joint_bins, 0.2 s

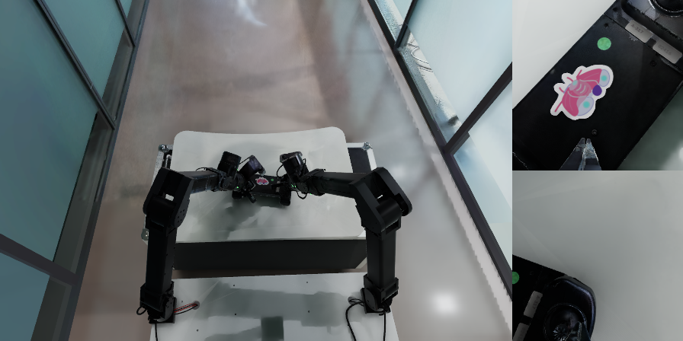R joints 30 115 65 -7 11 16, 418 -106 66, 55 9 -83, 17 -99 0, 0. L joints -26 123 73 -6 19 29, 419 33 41, 30 -54 -79, -87 -50 0, 0. Camera -158 35 1041, 54 -1 -84, -4 -100 -1

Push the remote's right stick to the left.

131 131 132 128 128 130 0 128 130 128 119 124 128 0
